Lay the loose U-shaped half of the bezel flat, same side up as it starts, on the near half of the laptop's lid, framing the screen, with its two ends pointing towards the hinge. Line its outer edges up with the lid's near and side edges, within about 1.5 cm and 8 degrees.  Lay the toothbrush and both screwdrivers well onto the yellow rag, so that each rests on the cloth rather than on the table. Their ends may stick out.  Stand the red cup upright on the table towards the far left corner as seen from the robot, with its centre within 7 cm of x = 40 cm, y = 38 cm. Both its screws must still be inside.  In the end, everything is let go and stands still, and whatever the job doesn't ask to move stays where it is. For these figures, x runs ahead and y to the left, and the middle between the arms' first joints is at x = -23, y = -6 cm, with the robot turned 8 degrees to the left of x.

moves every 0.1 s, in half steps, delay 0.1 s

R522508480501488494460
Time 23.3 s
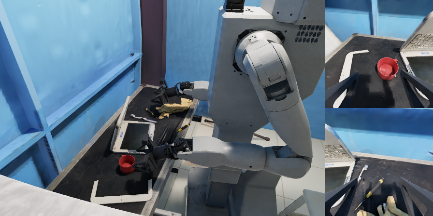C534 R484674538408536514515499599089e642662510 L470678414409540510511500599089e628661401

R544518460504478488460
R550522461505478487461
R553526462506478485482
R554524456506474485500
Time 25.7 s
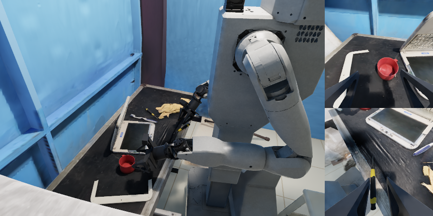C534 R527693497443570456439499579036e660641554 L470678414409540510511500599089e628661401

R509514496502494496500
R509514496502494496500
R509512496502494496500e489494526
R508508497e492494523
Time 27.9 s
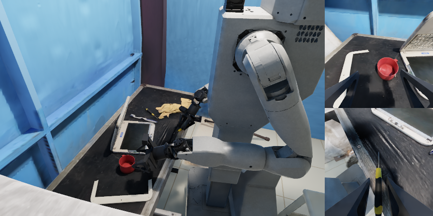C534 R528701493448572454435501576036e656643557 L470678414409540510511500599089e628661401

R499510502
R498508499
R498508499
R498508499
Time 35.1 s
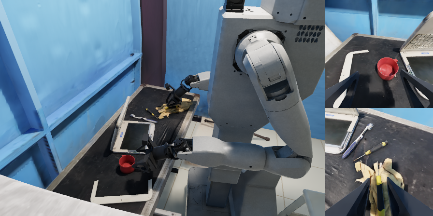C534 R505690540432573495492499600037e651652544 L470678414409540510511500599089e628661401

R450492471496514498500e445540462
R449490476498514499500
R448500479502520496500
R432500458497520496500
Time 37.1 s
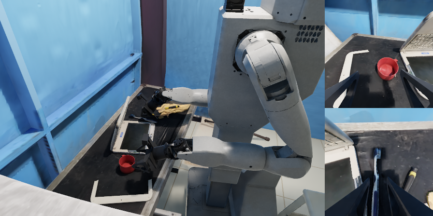C534 R469696521442578522535501594037e607672518 L470678414409540510511500599089e628661401

R496500495
hold
hold
hold
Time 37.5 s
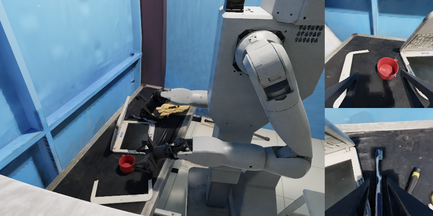C534 R467696519442579522537501593037e605672515 L470678414409540510511500599089e628661401

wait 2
R501514503
R501528507500498500500
R501536507
R503538508
R502524501501500498462
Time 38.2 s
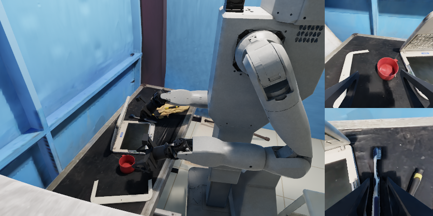C534 R467700521442578522536501593037e606672517 L470678414409540510511500599089e628661401

R503510499500500500462
R501500498502500501477
R502500501502500501487
R501500498500500500487
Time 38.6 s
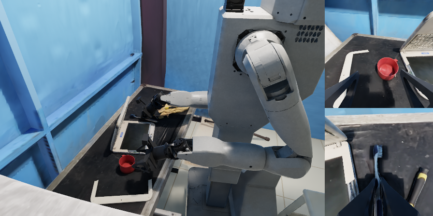C534 R467703521442579521536501593013e606672518 L470678414409540510511500599089e628661401

R500502500500500500487e501500489
R500484500
R501466498
R506442501
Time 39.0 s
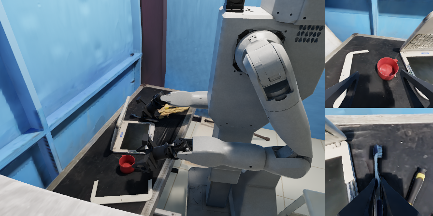C534 R468702521442579522536500593013e606672517 L470678414409540510511500599089e628661401

R512430506
R508452506
R501484503
R501504503
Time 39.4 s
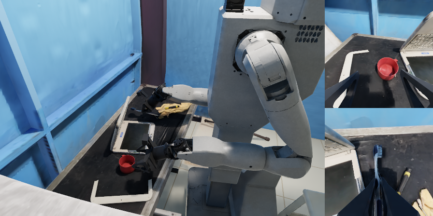C534 R469691522442578522536501593013e606672516 L470678414409540510511500599089e628661401

hold
hold
hold
R521500511500484500490
R545500521500466500490
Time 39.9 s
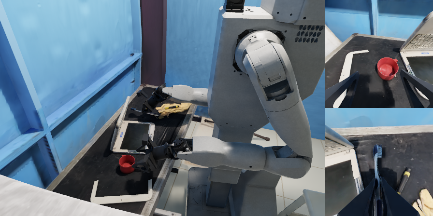C534 R469691522442578521535501594013e607671519 L470678414409540510511500599089e628661401

R566500537503456499490e568458698
R576500549505450498490e573434732
R583498544503442499490e571404761
R594498540501434498490e567370790
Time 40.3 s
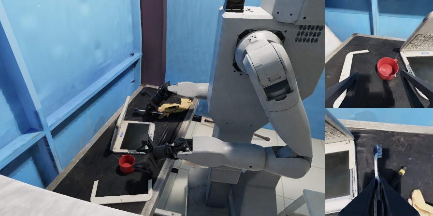C534 R475692525439578512520501598013e613668537 L470678414409540510511500599089e628661401

R607498547501426498490e561332814
R617498552501420498490e554292833
R630498554501412498490e544252843
R642498556502402496490e533216847
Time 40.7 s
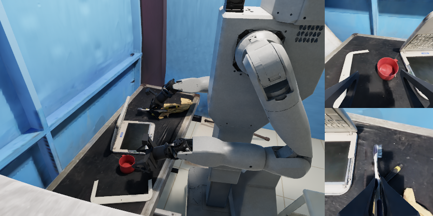C534 R481692528437577503505501600013e618661557 L470678414409540510511500599089e628661401

R630496550502412496490e522232812
R642496552503404495490e511200808
R655496554501396494490e498174801
R642494547501404494490e493198765
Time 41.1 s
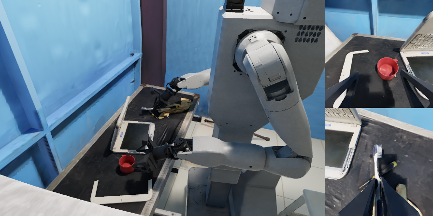C534 R486693532436577493490500599013e622649576 L470678414409540510511500599089e628661401

R649494548502400492490e482188750
R618494533502424492490e483254697
R622492534502420492490e475246686
R611492529502426492490e471270659
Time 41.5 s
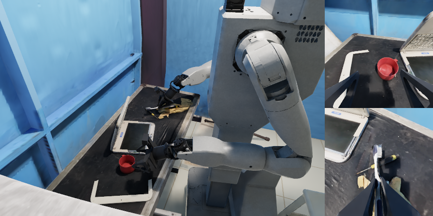C534 R494693536438576483473500596013e623634592 L470678414409540510511500599089e628661401

R614492532502424492490e462264647
R604494530502432492490e460288624
R605494532501430494490e450286614
R593494529501438494490e449310593
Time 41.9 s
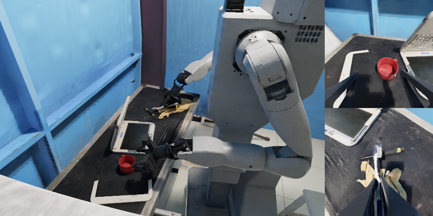C534 R502693538443577471455500589013e622616605 L470678414409540510511500599089e628661401

R591494529503438495490e439310583
R581496527502444496490e440336568
R585498531502440496490e417322563
R592500535502436496490e394310555
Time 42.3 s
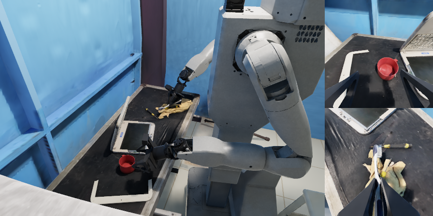C534 R511692541451577460436500577013e617597614 L470678414409540510511500599089e628661401

R596500541502432496490e382308544
R600496550503428499490e380314535
R607504549502424496490e391338522
R607506547502424496490e408368515
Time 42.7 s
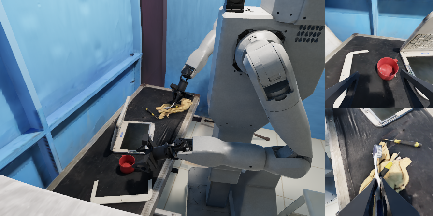C534 R520692544461577450421499561013e608579620 L470678414409540510511500599089e628661401

R589506542502436496490e431402507
R564514538502456496490e465452502
R529522526504482497490
R508524506
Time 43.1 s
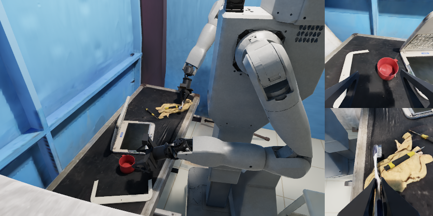C534 R533694551481579442405500532013e599565621 L470678414409540510511500599089e628661401

R509520496497500501490
R510516498
R505514503500498500490
R504512502
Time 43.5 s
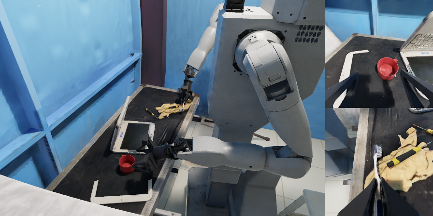C534 R535698551481579442405501532013e602570621 L470678414409540510511500599089e628661401

R504514502
R506512501
R502506501
hold
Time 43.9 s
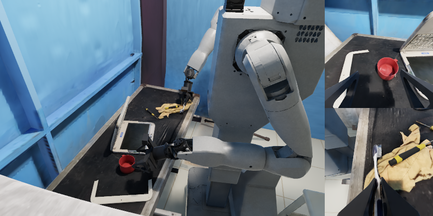C534 R536700551481579441405500531013e604573621 L470678414409540510511500599089e628661401

R498500499499498502516
R500500500499498502516
R499500502500500500514
hold
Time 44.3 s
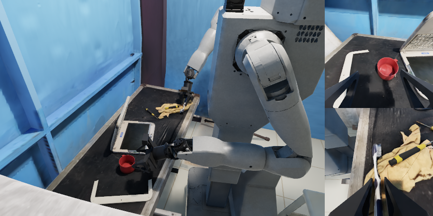C534 R536700552481579441405500530027e605573621 L470678414409540510511500599089e628661401

hold
hold
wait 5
R493466496500500500516
R485430494500498500516
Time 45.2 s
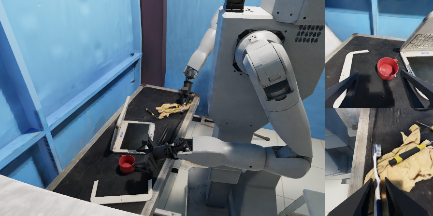C534 R536700552481579441405500531031e604572621 L470678414409540510511500599089e628661401

R456432488504490500509e453442503
R427448484508482502500e510524498
R410470478507484504500
R448496479504490500500e609672473
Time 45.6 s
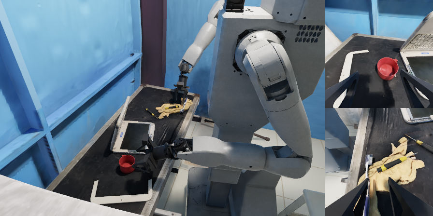C534 R526689550485580443403498523043e600568621 L470678414409540510511500599089e628661401

R469510482503492495500e599672466
R451500486504494500500e576656463
R431490489505496503500e553646460
R425490483505494503500e530638459
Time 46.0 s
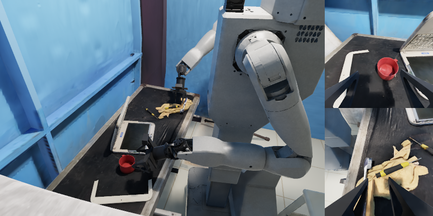C534 R525691547491582443402502518043e610586618 L470678414409540510511500599089e628661401

R429492481503494504500e510626460
R431494477504492502500e493616462
R440492480503494504500e488588471
R439490482504490505500e476578472
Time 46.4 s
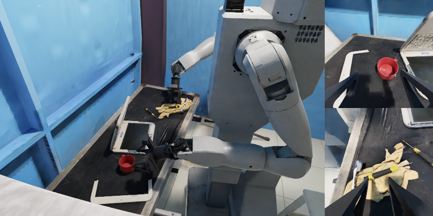C534 R517691546493583445401502514043e613602613 L470678414409540510511500599089e628661401

R440490485504490505500
R440492485506488505500
R446492487506488505500
R456490488503492504500
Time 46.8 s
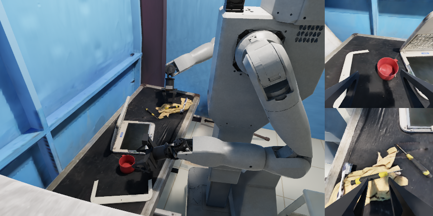C534 R509691543497586448400500506043e608614609 L470678414409540510511500599089e628661401

R460492490507486504500
R471496494507486504500
R460494490511480506500
R452492488513474509500
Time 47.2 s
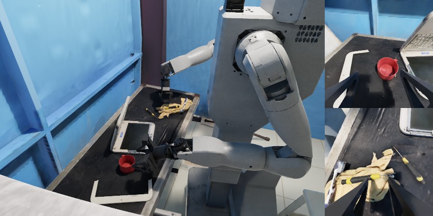C534 R504691542502588453400500496043e602620606 L470678414409540510511500599089e628661401

R458492489510480507500
R452488484509478509500
R453496487514472507500
R442498486517468507500
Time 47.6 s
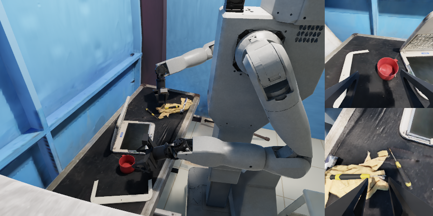C534 R498691540506592462402498479043e593625603 L470678414409540510511500599089e628661401

R433494476515468510500
R438496481515466510500
R461496489508480506500
R469502490507484504500
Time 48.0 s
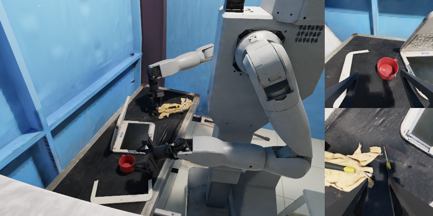C534 R488692537509596474410497458043e581631598 L470678414409540510511500599089e628661401

R474512493512480504500
R471512494512478504500e458496494
R475498487503488504500e468488501
R478494495503492506500
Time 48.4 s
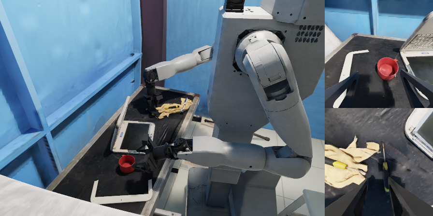C534 R485695536511598482416500446043e575632595 L470678414409540510511500599089e628661401

R476496503505492507500
R483506498507488504500
R487510495506488501500
R484508492505488503500e473492500
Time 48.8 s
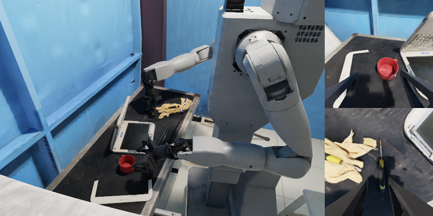C534 R482696536510599486419499441043e572631595 L470678414409540510511500599089e628661401

R485506494504488502500e476486503
R484496501503494504500
R486492506
R495496502
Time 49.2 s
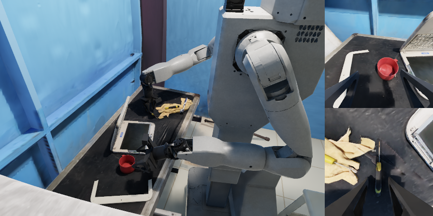C534 R480697534510599489423501436043e568631594 L470678414409540510511500599089e628661401

hold
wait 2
R499506502
R500512504
R501512503
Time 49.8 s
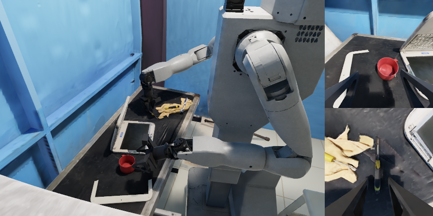C534 R480697535509599489423500436043e568630595 L470678414409540510511500599089e628661401

R502512501500502500500
R503516499
R504516500e495492504
R504516500e495490506
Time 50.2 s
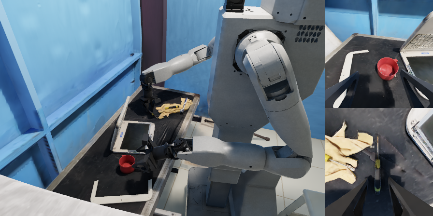C534 R480699535508599489422499437043e568630595 L470678414409540510511500599089e628661401

R499512502
R490502506
R495504502
R498506499
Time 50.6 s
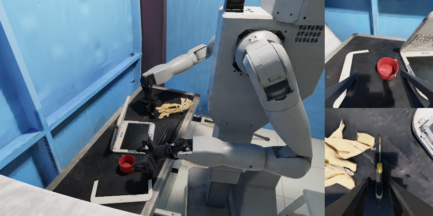C534 R480702536509599489422500437043e568630595 L470678414409540510511500599089e628661401

R498508499
R500510500
R501510498
R499508497
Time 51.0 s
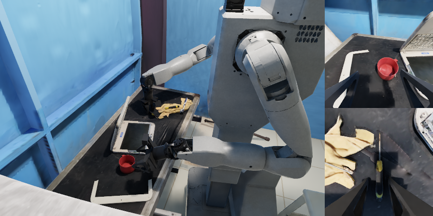C534 R480703537508599489422500438043e568630595 L470678414409540510511500599089e628661401

R502510496
R502512496
R504512497
R502514496
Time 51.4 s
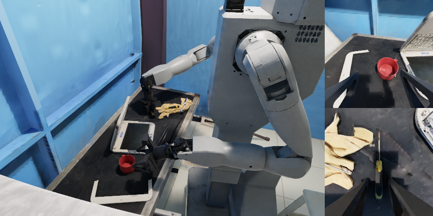C534 R479704537508599489422500438043e568630595 L470678414409540510511500599089e628661401

R500500500
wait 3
R501500498
R501498498
R500498500500500500460
R499498497500500500460
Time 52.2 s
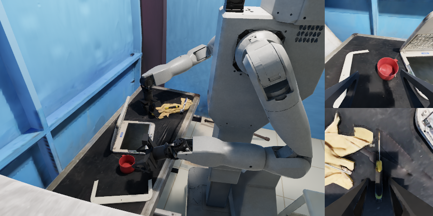C534 R479704537509599489422500437036e568630595 L470678414409540510511500599089e628661401

R501500498500500500471
R501500498500500500487
R500500500500500500487
R500498500500500500487
R500480500
R500464500
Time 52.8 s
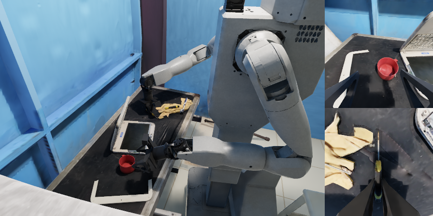C534 R479704536509599489422500437013e568630595 L470678414409540510511500599089e628661401

R508444502
R509430509
R506452510
R501482507
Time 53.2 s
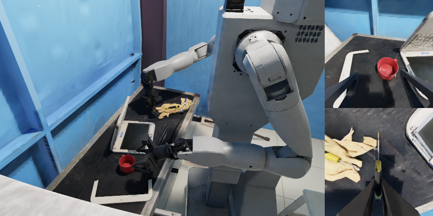C534 R481694536509599489422500437013e569627597 L470678414409540510511500599089e628661401

R500498504
hold
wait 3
R516500508500486500490
R531500518500470500490
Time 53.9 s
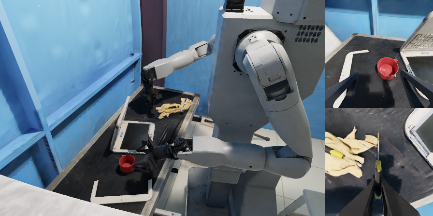C534 R481692537508599489423499436013e569625599 L470678414409540510511500599089e628661401

R542500524500462500490
R539498529502464501490
R535496527502464501490
R537496524500462500490
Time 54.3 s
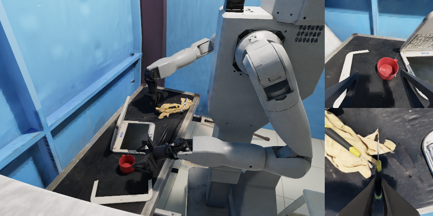C534 R489693541511599492441500419013e573622602 L470678414409540510511500599089e628661401

R538496522500462500490
R539496525502464501490
R539496525500464500490
R539498525500462500490
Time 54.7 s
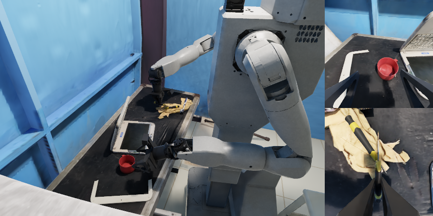C534 R496692545513599495464500407013e578617606 L470678414409540510511500599089e628661401

R539498525500462500490
R540498523500464500490e519460524
R538502522500464500490e517462520
R527502526502462501490
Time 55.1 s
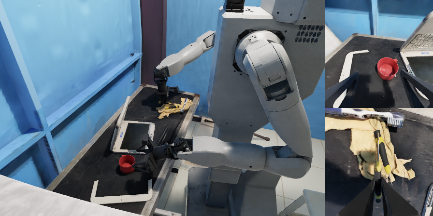C534 R505694548515599498490499400013e582611610 L470678414409540510511500599089e628661401

R509506521503478504490
R511516508500492500490
R514520503
R510518503e493486505
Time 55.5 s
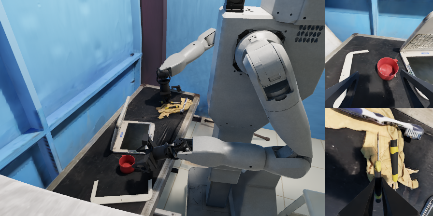C534 R507695552513599501504500400013e584608612 L470678414409540510511500599089e628661401

R506516505500498500490e490484506
R496508507
R486500513
R497508510502498501490
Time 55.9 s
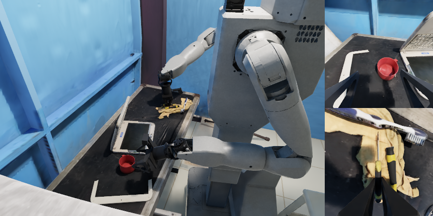C534 R510699551514599500505499400013e583607612 L470678414409540510511500599089e628661401

R503506504
R504504502e493486505
Re493486505
R494496503501500503516
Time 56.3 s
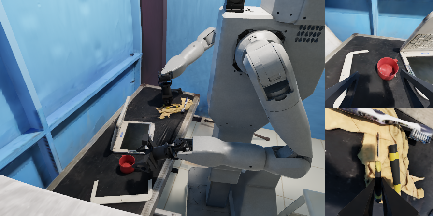C534 R510700552515599501507500400013e583607612 L470678414409540510511500599089e628661401

R495496504501502503516
R498498504500500500514
hold
hold
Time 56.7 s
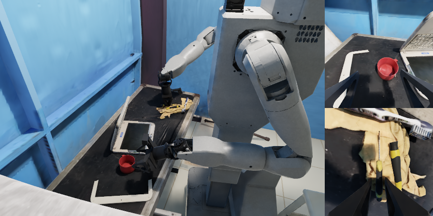C534 R510700552514599501506500400028e583605613 L470678414409540510511500599089e628661401

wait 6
R500466500
R500432500
R495408513501506503500
R488402528502512505500
